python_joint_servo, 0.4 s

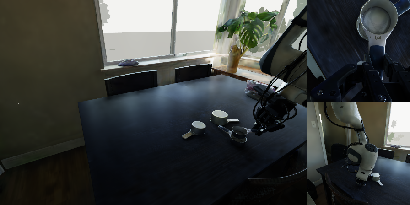R joints -25 30 6 -136 63 161 40, 452 -136 71, 20 29 -94, 86 -52 2, 24. Camera 195 499 475, 79 -42 -46, -47 -88 0
arm.servo_j([-0.441, 0.530, 0.112, -2.368, 1.099, 2.815, 0.694])
arm.gripper.move(0.024)

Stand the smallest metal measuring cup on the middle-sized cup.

arm.servo_j([-0.331, 0.526, 0.025, -2.239, 0.724, 2.592, 0.795])
arm.gripper.move(0.000)
